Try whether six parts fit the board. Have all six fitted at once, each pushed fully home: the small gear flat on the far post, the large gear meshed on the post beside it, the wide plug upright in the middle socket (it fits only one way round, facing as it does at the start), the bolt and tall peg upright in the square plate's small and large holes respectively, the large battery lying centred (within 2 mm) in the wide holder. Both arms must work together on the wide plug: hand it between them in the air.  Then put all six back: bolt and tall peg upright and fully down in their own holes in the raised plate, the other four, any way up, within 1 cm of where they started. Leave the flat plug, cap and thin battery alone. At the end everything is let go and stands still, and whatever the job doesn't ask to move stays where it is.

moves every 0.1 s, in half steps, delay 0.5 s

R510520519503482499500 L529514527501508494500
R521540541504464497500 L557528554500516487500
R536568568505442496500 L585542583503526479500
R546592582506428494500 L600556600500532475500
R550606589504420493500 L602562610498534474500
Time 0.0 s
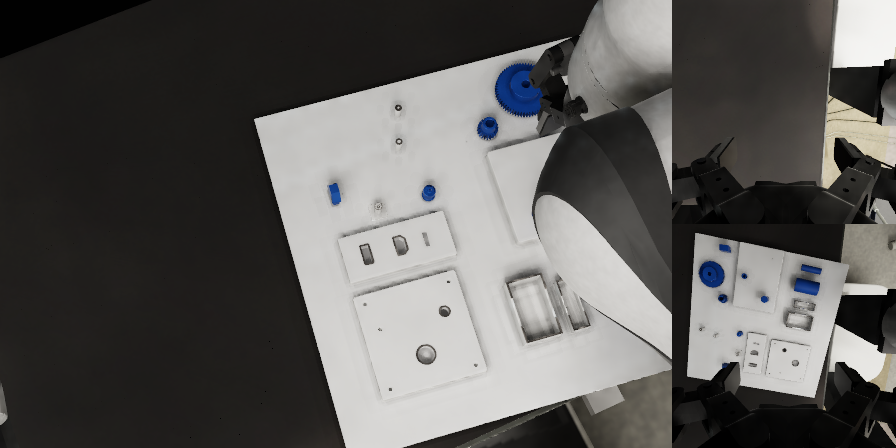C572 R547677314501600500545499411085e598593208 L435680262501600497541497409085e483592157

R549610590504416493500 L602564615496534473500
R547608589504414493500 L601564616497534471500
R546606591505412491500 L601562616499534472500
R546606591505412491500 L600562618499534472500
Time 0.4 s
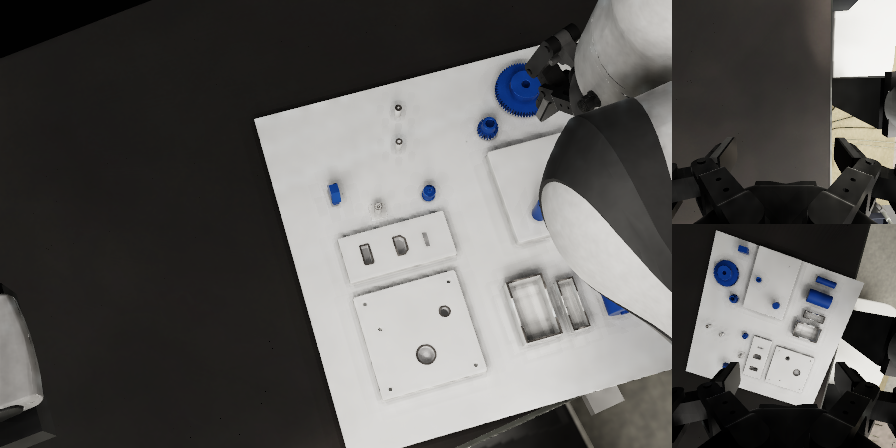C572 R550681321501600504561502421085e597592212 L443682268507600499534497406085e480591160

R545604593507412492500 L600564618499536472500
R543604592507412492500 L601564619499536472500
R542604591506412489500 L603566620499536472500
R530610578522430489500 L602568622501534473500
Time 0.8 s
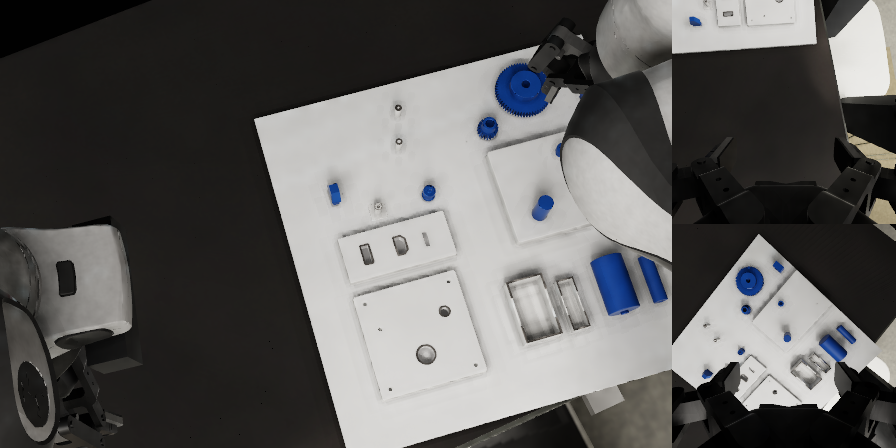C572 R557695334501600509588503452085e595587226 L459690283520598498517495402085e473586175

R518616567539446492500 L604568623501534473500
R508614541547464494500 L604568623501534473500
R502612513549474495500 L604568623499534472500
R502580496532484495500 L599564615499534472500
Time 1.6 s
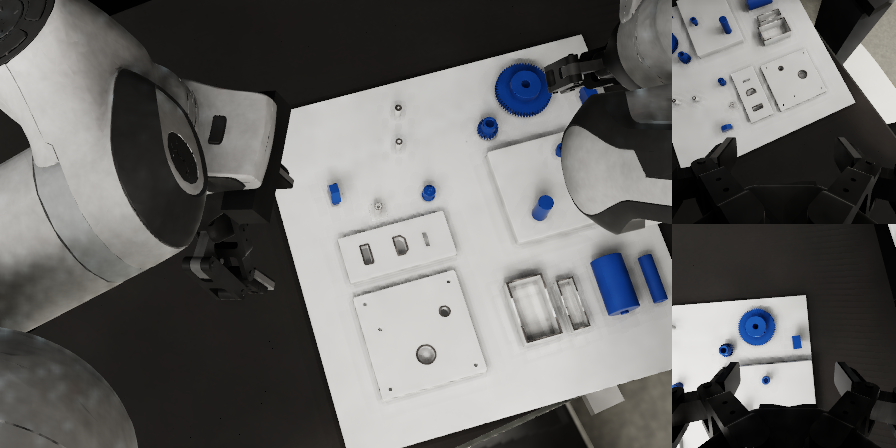C572 R567725358496593536597496522085e581588261 L492706315543589489481497402085e469591217

L508502511498506495500
R504502497 L504498505498504495500
R502502496 L504500500498504495500
R502502496 L504504500
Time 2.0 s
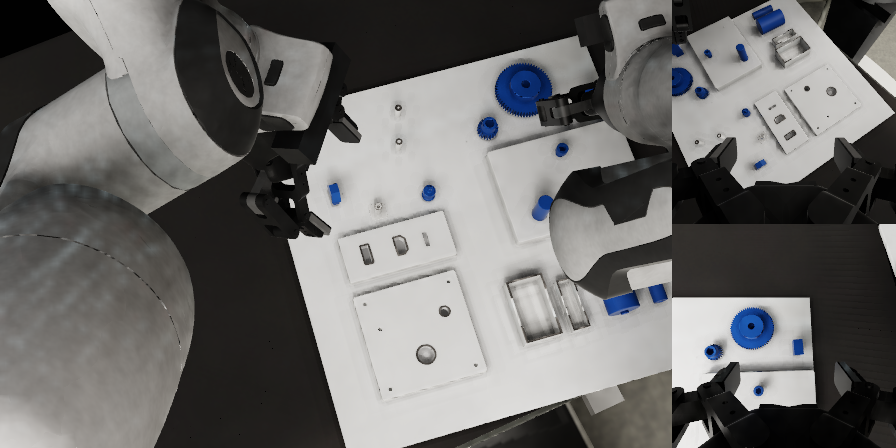C572 R567731357496591542597493525085e576590270 L503714327550585484469500405085e469598232

R500502496 L502506501
R500502496 L499506502
R500502496 L499504502
hold
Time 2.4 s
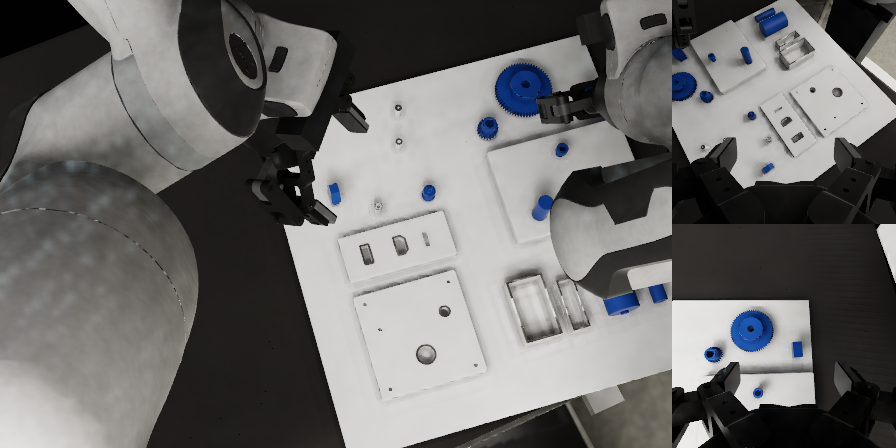C572 R567731358495590543597493525085e576590270 L504713328551584483468501405085e469600235

hold
hold
hold
R509514512500496504460 L501504507497512496500
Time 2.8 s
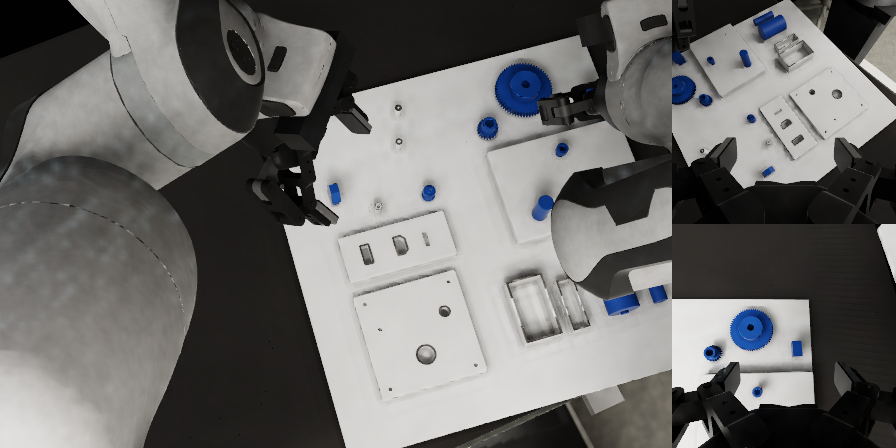C572 R567731357495590543596493526085e576590270 L504714328552584482467500406085e469600236

R517526523497492510460 L499512515493524492500
R527540533498492512460 L497520526491534491500
R535550544497494514464e579542584 L493530535490540490500
R524554543496498511472 L491538541490544490500
R507556538497500510481 L492538544490546490500
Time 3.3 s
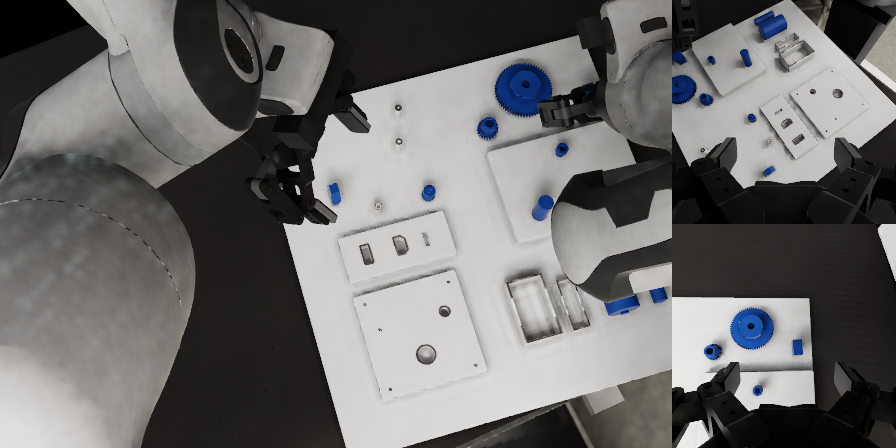C572 R567731357495590543596493527082e578591271 L504714328552583481466500406085e468602238

R489552528499500506490 L491538545492546489500
R483550523 L493536546492544489500
R487536520 L493528537494532494500
R497532519 L493526537496530495500
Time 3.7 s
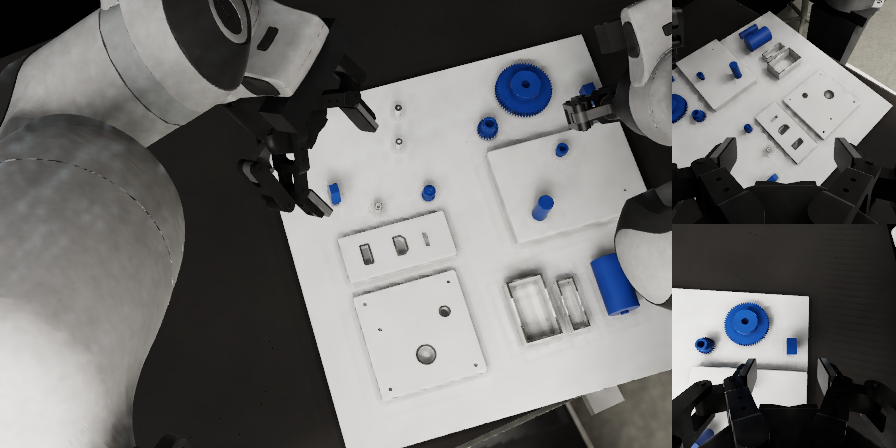C572 R571735358489590541595497533051e584593276 L504715330554579470452499412085e467607243

R501526519 L493524533496528495500
R504522518 L493520530496526498500
R504524518 L496516525498516499500
R505526516 L496514520501510503500
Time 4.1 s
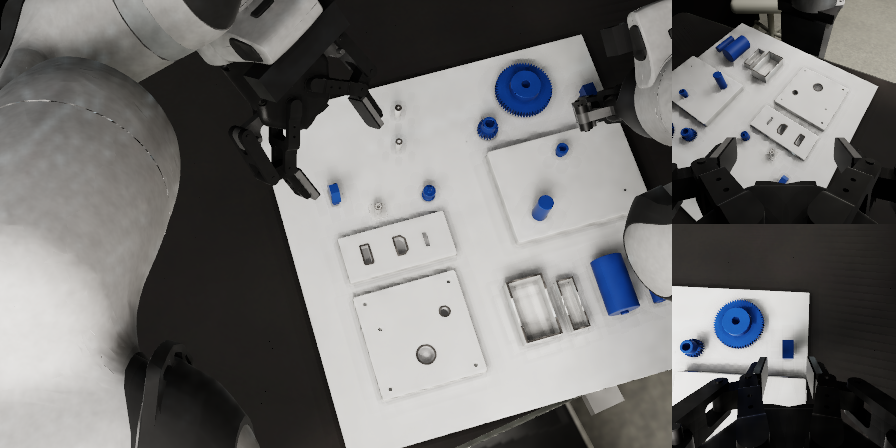C572 R571741360485590540594501533036e588597283 L504719333551573455434500425085e465619254

R505524516 L497510514500506504500
R503524515 L495506509502504505500
R503526515 L497504505502504505500
R505524516 L496504503502504505500
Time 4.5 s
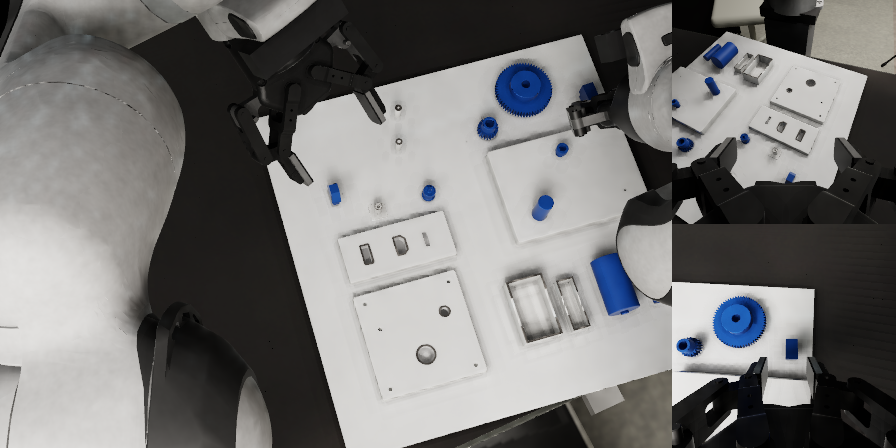C572 R570744360484590540594501534036e588599287 L503721337548569446425501434085e465630261

R504520518 L499504502
R504514518
R505512516
R505510516
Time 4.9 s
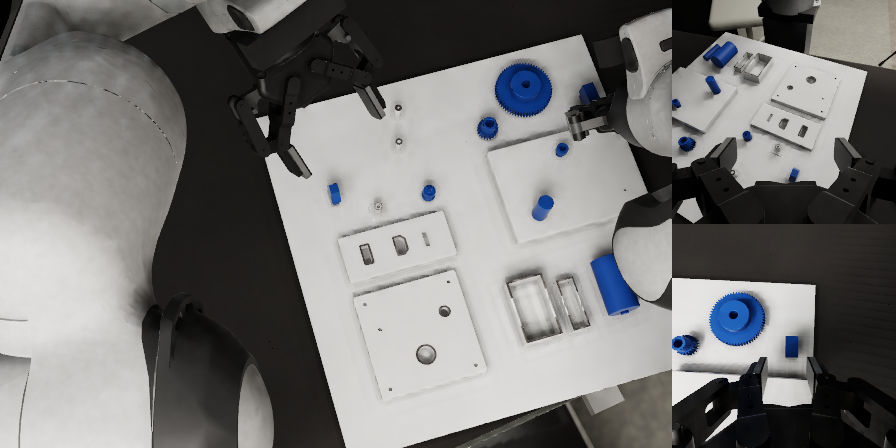C572 R571746359484590540594501534036e587601289 L503722338548569446424502435085e465634263

R505510516
R501508514
R501506510
R502504505
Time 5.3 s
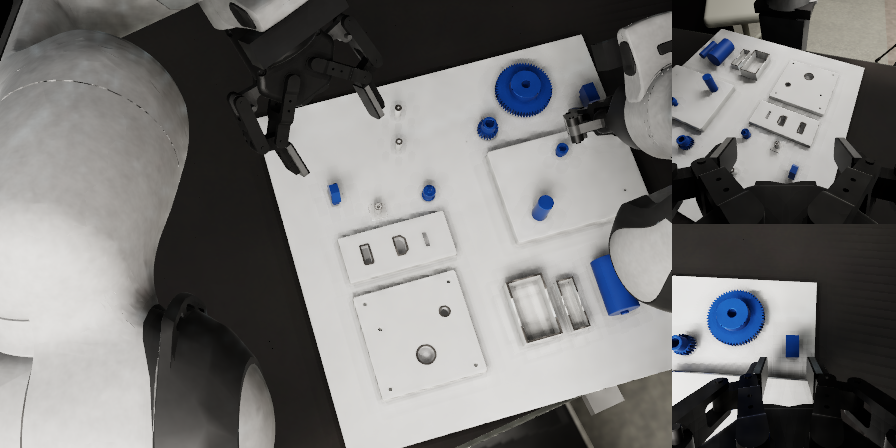C572 R570747359484590540594502534036e587602290 L503722338546570446423501436085e465634263

hold
hold
hold
hold
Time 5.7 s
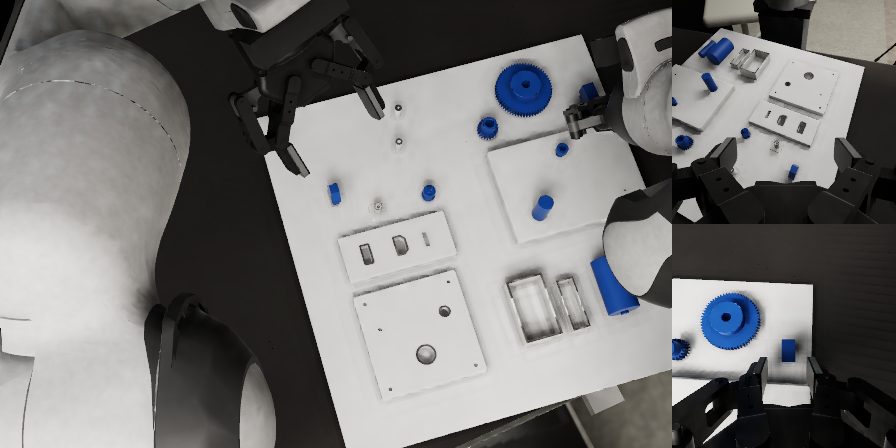C572 R571748361486590541594500533036e586603291 L503722338546570445423501436085e465634263

hold
R499498497500500500463
R499498497500500500463
R499498497500500500466
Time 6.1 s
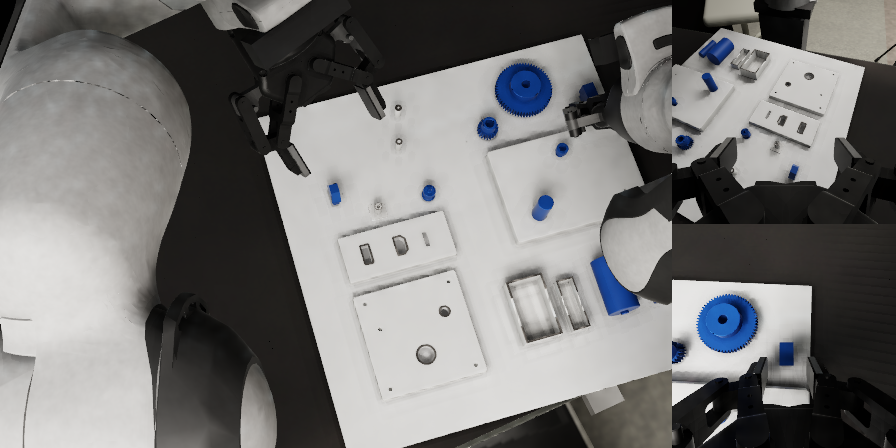C572 R571749362486590541595500533036e586603292 L503722338546570445423501436085e465634263

R499498497500500500475
R499498497500500500484
R499498497500500500488
R499498497500500500488
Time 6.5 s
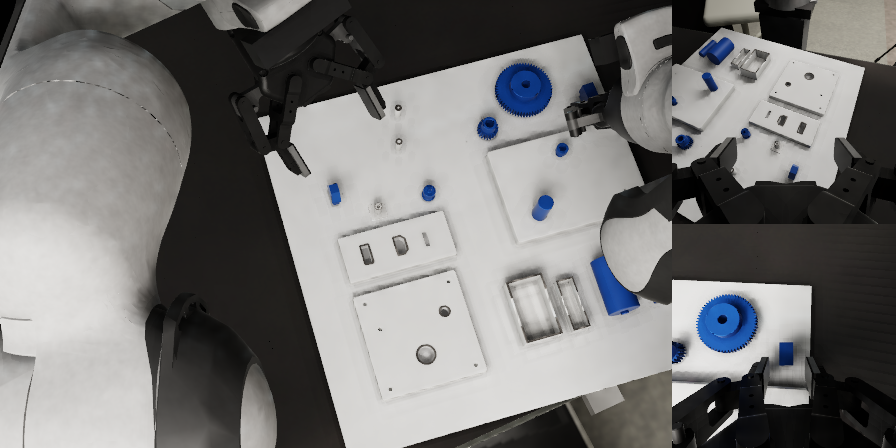C572 R571749362486590541595500533025e586603292 L503722338546570445423500436085e465634263

R499498497500500500488
hold
hold
hold
